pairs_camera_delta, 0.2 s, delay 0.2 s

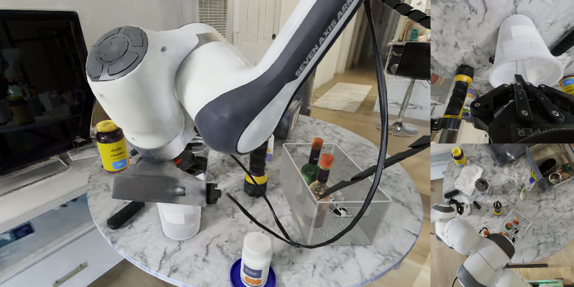R -72 73 545, 8 48 87, -99 -6 12, 1. Camera 444, 0 -89 -45

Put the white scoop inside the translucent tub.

position x=-5 y=-1 z=+3 rotation rx=+2.3 ry=-0.5 rz=+1.1 grip=-1
